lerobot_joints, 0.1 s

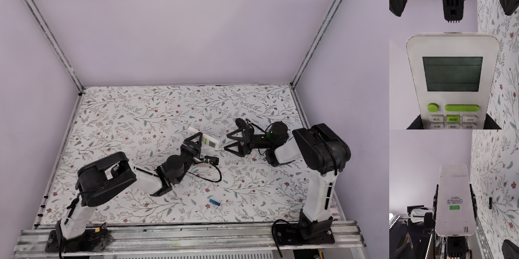R joints 13 120 40 81 -77 91, 318 -152 135, -1 100 0, 1 0 -100, 91. L joints -61 128 59 69 -30 90, 336 -39 135, 85 -52 0, 1 0 -100, 55. Camera -116 -2 889, 55 -2 -83, -3 -100 1
{"right_j1.pos": 13.1, "right_j2.pos": 119.8, "right_j3.pos": 40.5, "right_j4.pos": 80.9, "right_j5.pos": -77.3, "right_j6.pos": 91.4, "right_grip.pos": 100, "left_j1.pos": -60.7, "left_j2.pos": 127.8, "left_j3.pos": 58.7, "left_j4.pos": 69.0, "left_j5.pos": -29.6, "left_j6.pos": 89.9, "left_grip.pos": 60}

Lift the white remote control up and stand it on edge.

{"right_j1.pos": 13.1, "right_j2.pos": 119.8, "right_j3.pos": 40.5, "right_j4.pos": 81.0, "right_j5.pos": -77.3, "right_j6.pos": 91.7, "right_grip.pos": 100, "left_j1.pos": -60.7, "left_j2.pos": 127.9, "left_j3.pos": 58.7, "left_j4.pos": 69.1, "left_j5.pos": -29.6, "left_j6.pos": 89.9, "left_grip.pos": 15}
